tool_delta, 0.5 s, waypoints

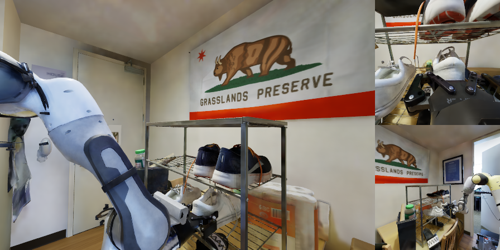R 74 281 545, 70 -11 71, 71 1 -70, 85. Camera 594, 0 -3 100, 100 -2 0

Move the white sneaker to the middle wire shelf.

R476502519496501497461
